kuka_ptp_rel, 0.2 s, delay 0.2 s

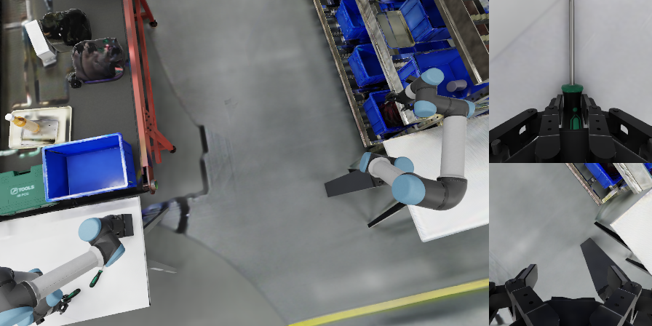R joints -203 -118 117 -89 -91 17, 324 -848 432, 0 -2 -100, -64 -76 2, 85. L joints -60 -54 123 -159 -90 4, -363 1205 27, 0 -1 -100, 90 44 0, 23. Camera -89 52 1650, 21 -4 -98, -19 -98 0

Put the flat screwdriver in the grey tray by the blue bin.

L: PTP_REL {A1 -0.15, A2 -1.68, A3 0.19, A4 1.41, A5 0.28, A6 -0.09}
L: GRIP(0.1)
